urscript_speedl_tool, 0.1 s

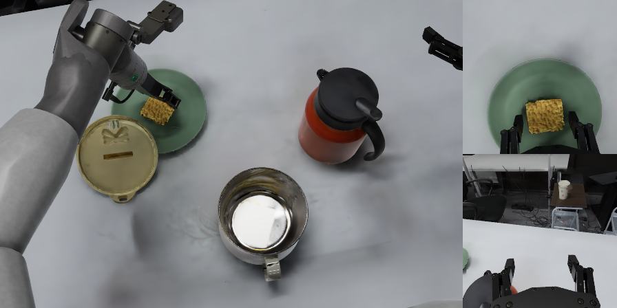R 310 565 418, -46 26 85, 88 3 47, 72. L -139 811 439, 16 96 21, 88 -4 -48, 63. Camera 870, 0 93 37, 100 0 0

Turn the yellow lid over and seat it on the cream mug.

speedl(in_tool([0.000, 0.000, 0.000, 0.00, 0.00, 0.00]), a=5) # right
rq_move(0) # right
speedl(in_tool([-0.047, -0.023, -0.084, 0.00, 0.22, 0.40]), a=5) # left
rq_move(165) # left
